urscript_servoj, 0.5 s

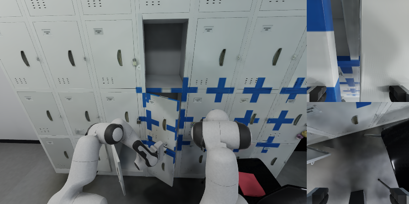R joints 24 15 -41 -129 15 131 32, 491 -442 182, -12 7 -99, -25 -97 -4, 76. L joints -4 40 -26 -120 -154 118 140, 550 -96 147, 65 -76 0, 1 0 100, 78. Camera -294 -50 1015, 89 5 -45, 5 -100 -1
servoj([0.4202, 0.2672, -0.7128, -2.2441, 0.2692, 2.2915, 0.5533]) # right
rq_move(6) # right
servoj([-0.0726, 0.7061, -0.4610, -2.0992, -2.6828, 2.0518, 2.4472]) # left
rq_move(1) # left

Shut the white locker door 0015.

servoj([0.3294, 0.2762, -0.7511, -2.2963, 0.2520, 2.3856, 0.3760]) # right
rq_move(1) # right
servoj([-0.0939, 0.8348, -0.4731, -1.8867, -2.7190, 2.1434, 2.4872]) # left
rq_move(0) # left
